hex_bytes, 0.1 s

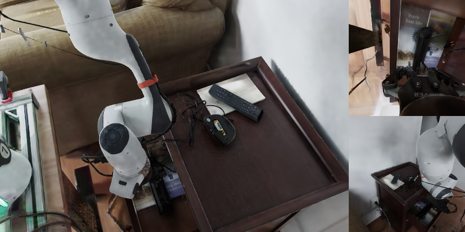R -82 920 336, 15 99 4, 90 -15 42, 39. Camera 1026, 0 83 55, 100 0 0

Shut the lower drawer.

7CB7787B185281B755BCE
